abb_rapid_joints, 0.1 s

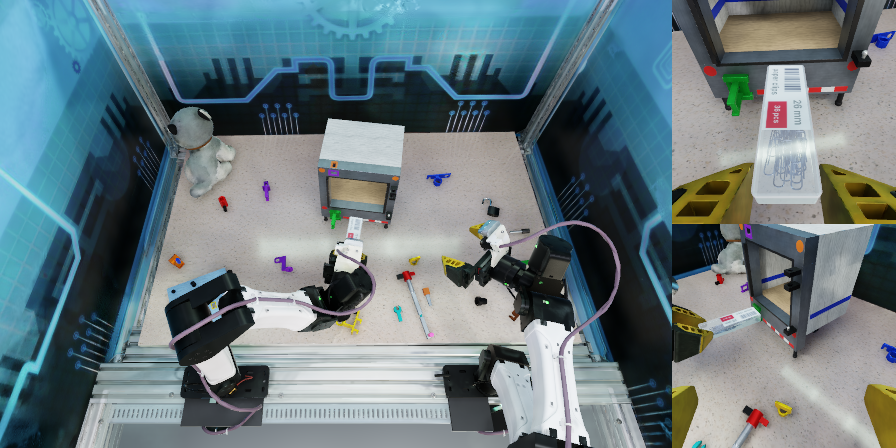R joints -15 40 31 -22 -54 -27, 244 -227 224, 68 66 -31, 70 -72 1, 93. L joints -64 95 41 19 -48 -28, 281 11 108, 90 -16 -40, -18 -98 -2, 35. Camera -151 34 984, 51 1 -86, 0 -100 -1
T_ROB_R: MoveAbsJ [-14.9,40.2,31.5,-22.5,-54.1,-27.0], vmax, fine, tool0;
T_ROB_R: g_MoveTo 93.0;
T_ROB_L: MoveAbsJ [-64.1,95.2,40.6,18.9,-47.9,-27.5], vmax, fine, tool0;
T_ROB_L: g_MoveTo 35.0;

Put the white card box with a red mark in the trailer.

T_ROB_L: MoveAbsJ [-62.3,96.8,42.0,22.1,-48.6,-26.7], vmax, fine, tool0;
T_ROB_L: g_MoveTo 29.7;
